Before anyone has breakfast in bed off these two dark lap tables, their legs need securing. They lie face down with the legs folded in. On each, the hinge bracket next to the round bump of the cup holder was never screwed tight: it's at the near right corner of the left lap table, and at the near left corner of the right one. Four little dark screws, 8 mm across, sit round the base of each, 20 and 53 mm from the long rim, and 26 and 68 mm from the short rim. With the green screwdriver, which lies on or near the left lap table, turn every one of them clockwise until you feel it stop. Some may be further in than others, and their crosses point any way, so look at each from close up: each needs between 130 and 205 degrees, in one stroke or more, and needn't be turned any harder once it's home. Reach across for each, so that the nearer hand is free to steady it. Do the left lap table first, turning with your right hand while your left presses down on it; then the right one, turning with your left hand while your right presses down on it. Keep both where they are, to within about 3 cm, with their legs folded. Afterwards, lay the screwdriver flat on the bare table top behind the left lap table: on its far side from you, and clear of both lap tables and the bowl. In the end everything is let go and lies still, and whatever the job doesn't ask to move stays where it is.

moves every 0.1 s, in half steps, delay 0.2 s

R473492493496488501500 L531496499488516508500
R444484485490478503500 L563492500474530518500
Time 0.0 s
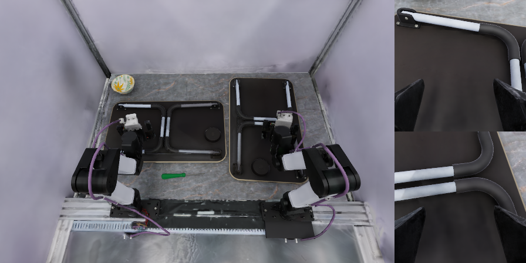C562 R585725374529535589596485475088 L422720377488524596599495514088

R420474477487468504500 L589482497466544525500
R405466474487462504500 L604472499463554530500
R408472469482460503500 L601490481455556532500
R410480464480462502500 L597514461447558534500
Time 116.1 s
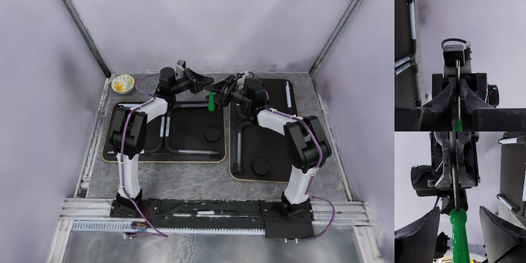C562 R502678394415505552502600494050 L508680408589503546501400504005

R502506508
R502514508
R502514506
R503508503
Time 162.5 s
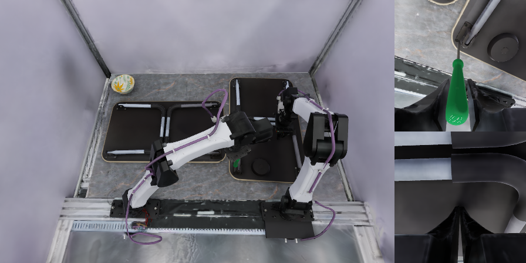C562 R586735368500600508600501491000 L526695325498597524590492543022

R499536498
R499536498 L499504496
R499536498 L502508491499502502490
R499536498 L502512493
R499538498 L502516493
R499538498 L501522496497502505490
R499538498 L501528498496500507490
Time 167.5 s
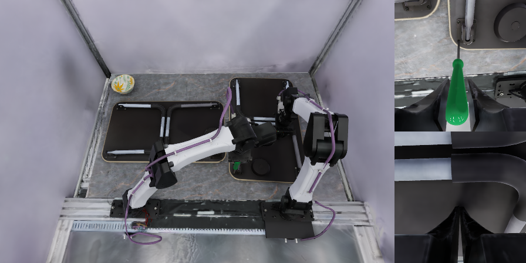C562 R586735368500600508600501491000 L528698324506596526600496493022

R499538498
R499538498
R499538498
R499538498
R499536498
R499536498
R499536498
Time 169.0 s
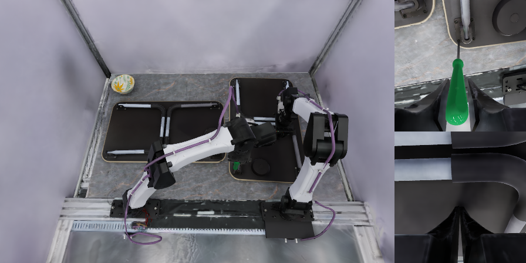C562 R586735368500600508600501491000 L528698324509596526598496480022

R499538498 L504502499502566501490
R499538498 L502502499502566501490
R499536498 L502502501502566501490
R499536498 L502502501502568501490
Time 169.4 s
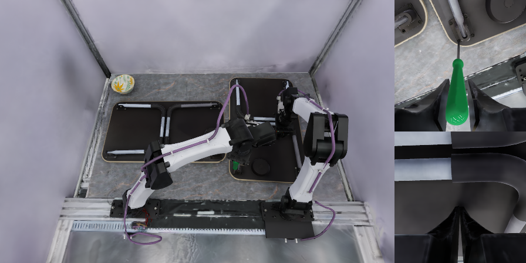C562 R586735368500600508600501491000 L529698324516596524588497452022

R499536498 L502502499501568502490
R499536498 L501504498501568502490
R499536498 L499504498501566502490
R499536498 L499504498501566502490
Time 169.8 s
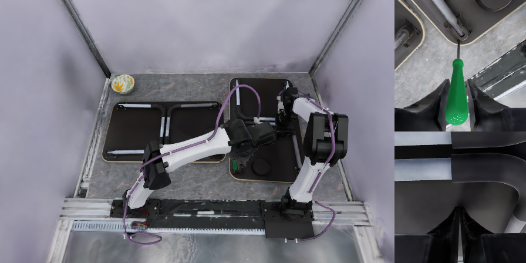C562 R586735368500600508600501491000 L529698324521596520573498432022

R499536498 L499504498501566502490
R499536498 L499506498501566502490
R499536498 L498506499499566502490
R499536498 L496504501499566502490
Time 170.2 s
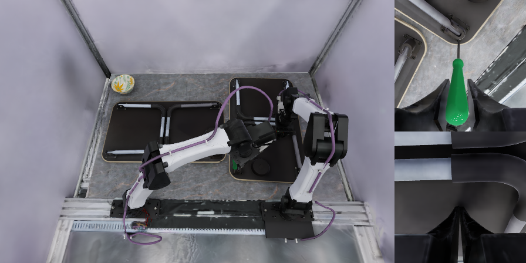C562 R586735368500600508600501491000 L530698324525596515551500414022

R499538498 L496502501499566502490
R499538498 L497500503498566501490
R499538498 L499502502500564500490
R499538498 L499500502501564502490
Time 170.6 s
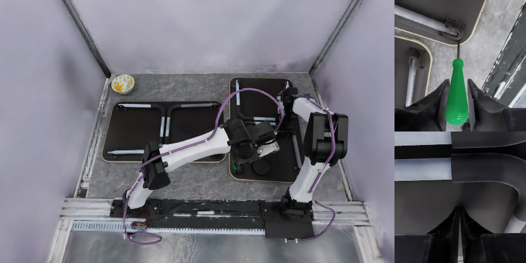C562 R586735368500600508600501491000 L530698323528596507522501402022

R499538498 L499502502501564502490
R499536498 L499502502501564502490
R499536498 L499504502501564502490
R499536498 L499504502501564502490
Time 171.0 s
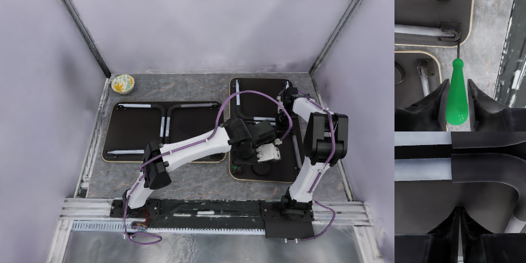C562 R586735368500600508600501491000 L531698323528596500494502400022

R499536498 L499504502501564502490
R499536498 L499504502501564502490
R499536498 L498502501501564504490
R499536498 L498500501501564504490
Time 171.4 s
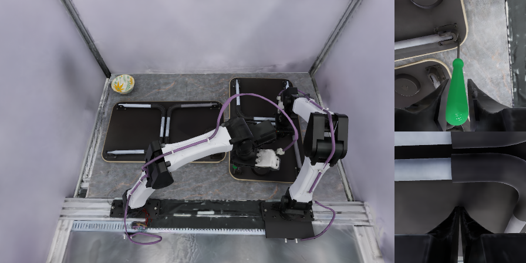C562 R586735368500600508600501491000 L531698322526596494470502404022

R499536498 L498500501503564503490
R499536498 L498502499503564503490
R499536498 L497504497505564503490
R499536498 L497504497506564505490
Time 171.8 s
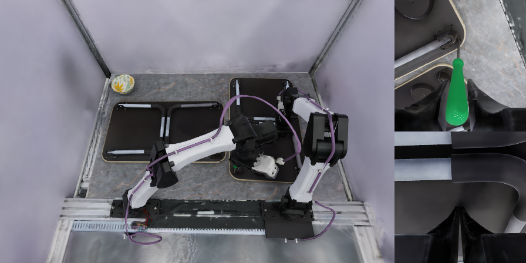C562 R586735368500600508600501491000 L532698322522597487443502418022

R499536498 L498506499507564504490
R499536498 L499508498508564506490
R499536498 L499508498508564506490
R499536498 L499508496508564506490
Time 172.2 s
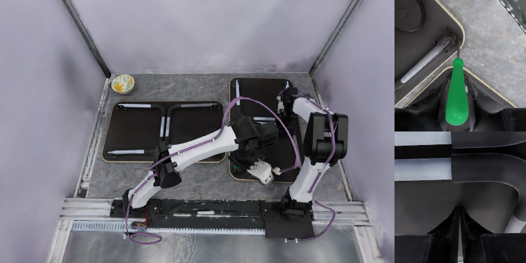C562 R586735368500600508600501491000 L532698321517597484425502434022

R499536498 L496508495510564505490
R499536498 L494508493510564507490
R499536498 L494510493512564507490
R499536498 L491508492512564507490
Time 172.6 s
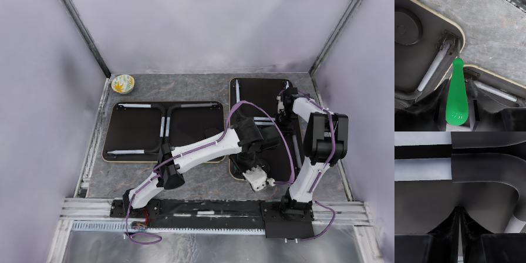C562 R586735368500600508600501491000 L532698319510598484408502460022

R499538498 L490508493515564508490
R499538498 L490510493515564510490
R499536498 L491508492515562510490
R499538498 L492512494516562512490
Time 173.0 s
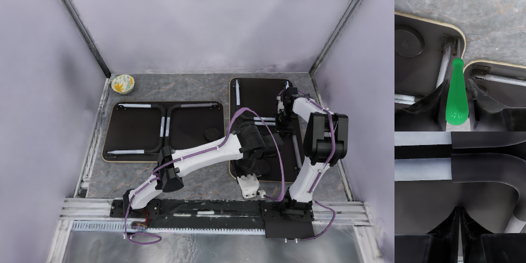C562 R586735368500600508600501491000 L532698316503599489401502487022

R499538498 L492512494516560512490
R499536498 L494510495512548511490
R499536498 L496508501506532507490
R499536498 L500500500500500500490
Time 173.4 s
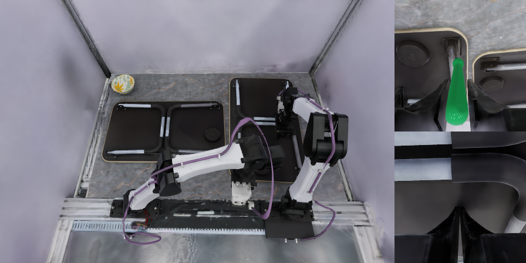C562 R586735368500600508600501491000 L531699313497600497401497514022

R499536498 L500500500500500500490
R499536498
R499536498
R499536498
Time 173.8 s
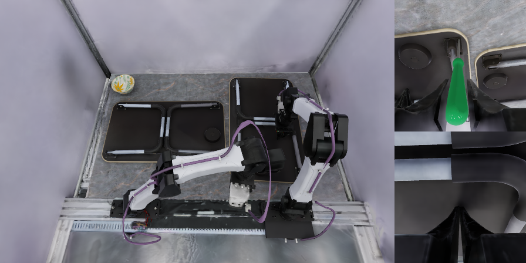C562 R586735368500600508600501491000 L531699312496600499402496518022

R499536498 L495486504496494495490
R499536498 L490472503495488489490
R499536498 L489462499494486487490
R499536498 L487450500495484483490
R499536498 L491440505490462480490
R499536498 L495432510484442475490
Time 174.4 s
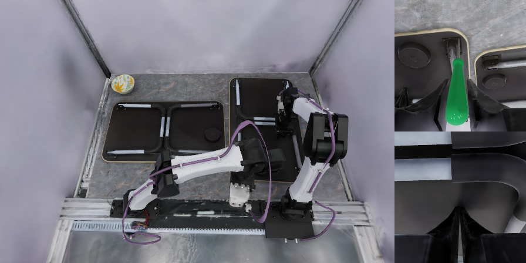C562 R586735368500600508600501491000 L531699312497600499401497516022

R499536498 L501424518477406471490
R499536498 L507418525472380469490
R499534498 L513426523468362470490
R499534498 L515446514463354473490
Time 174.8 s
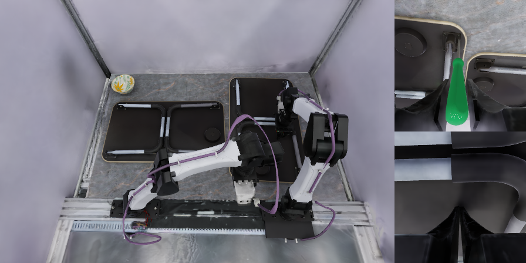C562 R586735368500600508600501491000 L531697315502600497400502496022

R499534498 L514460504464350477490
R499534498 L516462499467346478490
R499534498 L527456500473344472490
R499534498 L531452506479340471490
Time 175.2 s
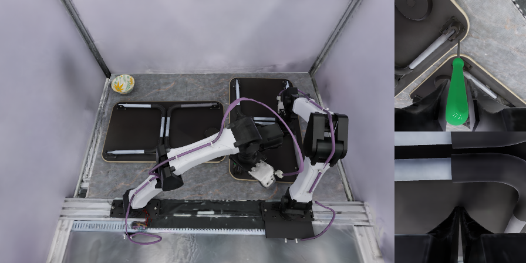C562 R586735368500600508600501491000 L531691321516599495425509434022

R499534498 L529458512485338469490
R499534498 L534458517489336468490
R499534498 L537462520492336465490
R499534498 L535458521494336464490
